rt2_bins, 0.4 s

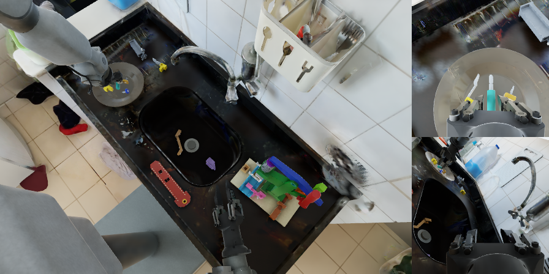R 406 -108 332, 55 81 -18, 59 -23 78, 46. L 407 512 183, 20 33 -92, 84 -54 -1, 28. Camera 293 -157 1080, 23 25 -94, 73 -68 0

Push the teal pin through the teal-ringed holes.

0 128 128 128 128 128 128 120 128 128 128 128 128 128 255
